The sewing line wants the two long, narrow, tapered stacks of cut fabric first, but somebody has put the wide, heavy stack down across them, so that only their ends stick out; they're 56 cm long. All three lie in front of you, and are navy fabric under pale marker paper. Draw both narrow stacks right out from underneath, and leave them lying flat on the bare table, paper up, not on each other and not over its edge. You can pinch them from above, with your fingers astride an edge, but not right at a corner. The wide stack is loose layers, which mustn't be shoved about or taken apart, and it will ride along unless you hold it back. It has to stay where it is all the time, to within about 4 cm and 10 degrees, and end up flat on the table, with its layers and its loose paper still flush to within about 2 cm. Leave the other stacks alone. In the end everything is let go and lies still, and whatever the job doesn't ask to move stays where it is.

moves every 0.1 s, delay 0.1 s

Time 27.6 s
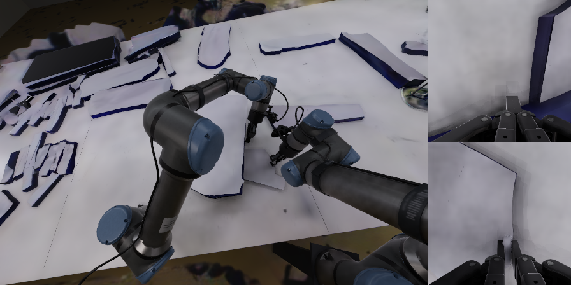C561 R553680321473595488587530538010 L525681353473580446496443418000

R512500499
R518500499
R519500498
R519500498
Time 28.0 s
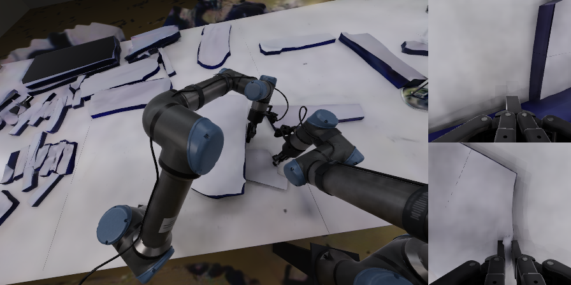C561 R557680321472595489587530538010 L525681353474580446496443418000

R519499498
R519499498
R516500499
R515500499
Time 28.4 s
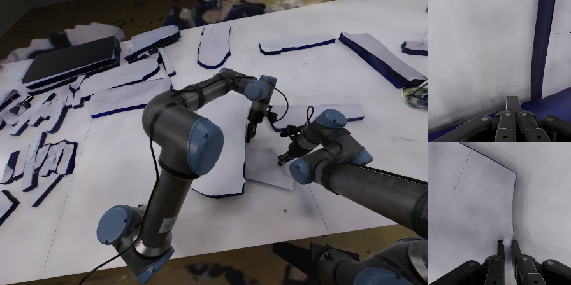C561 R563680320472595489587530538010 L525680353474580446496443418000

R516500499499499499491
R518500498
R519501498
R518500499
